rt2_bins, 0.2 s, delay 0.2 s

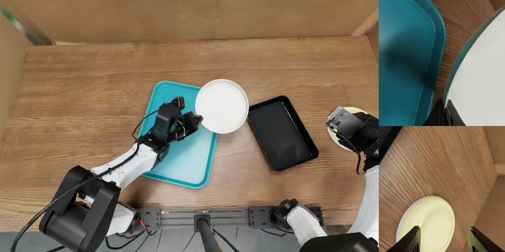R 278 -439 191, 70 -20 -68, 54 -47 69, 41. L 333 10 102, 53 -66 -54, 4 -61 79, 3. Camera 66 36 788, 33 1 -94, -2 -100 -2

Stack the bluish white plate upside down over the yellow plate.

0 139 146 138 142 133 127 139 142 121 132 122 114 125 255
